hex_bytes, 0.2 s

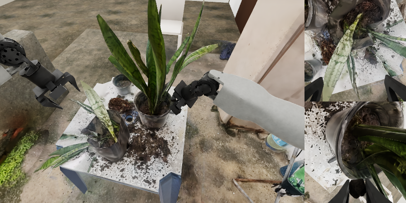R 97 517 448, -45 82 35, -67 -57 47, 21. L -309 412 369, 32 94 7, -62 27 -74, 84. Base. Camera 743, 0 76 65, 100 0 0

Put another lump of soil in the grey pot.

7A07F78B67A87FE814C7C8008008008008008000EF800800800
